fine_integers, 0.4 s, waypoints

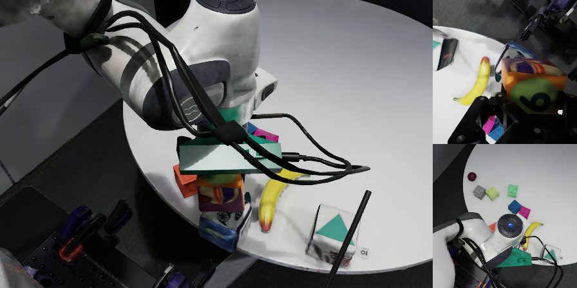R 360 -110 167, 0 1 -100, -59 81 1, 68. Camera 17 -341 754, 53 37 -77, 58 -82 0
35986,-10953,16674,9729,-29869,-105,6766

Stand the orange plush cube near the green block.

39245,-8303,27753,9988,-29747,-61,2719
